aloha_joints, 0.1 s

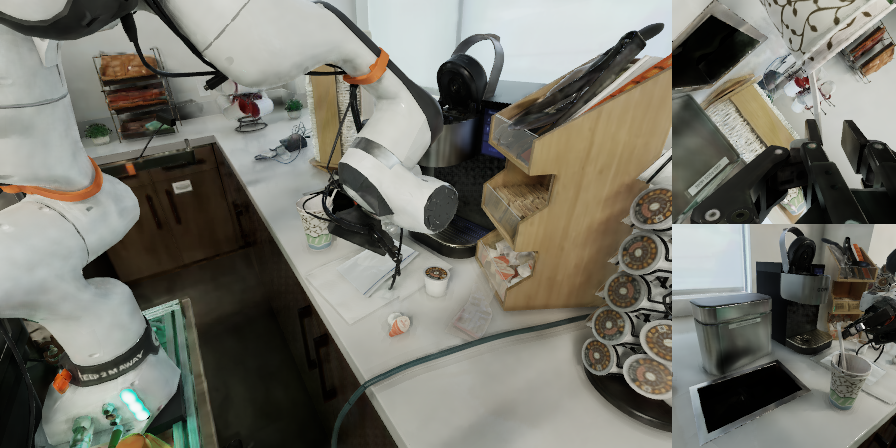R joints -41 15 27 -129 66 98 -103, 494 127 169, 1 97 -23, -77 16 62, 24. Camera 189 -540 487, 34 80 -49, 90 -44 -9
[-0.708, 0.265, 0.473, -2.247, 1.150, 1.711, -1.791, 0.27]

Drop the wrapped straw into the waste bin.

[-0.683, 0.256, 0.492, -2.287, 1.219, 1.774, -1.831, 0.27]
